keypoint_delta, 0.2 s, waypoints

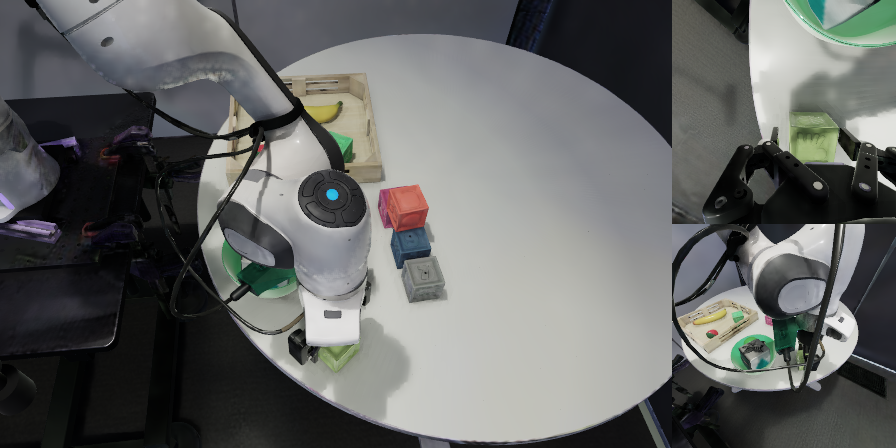R -3 745 329, -1 100 0, 70 0 72, 79. Camera 783, 1 80 59, 100 -1 0

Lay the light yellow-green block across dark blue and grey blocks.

R507509497540500536467499459
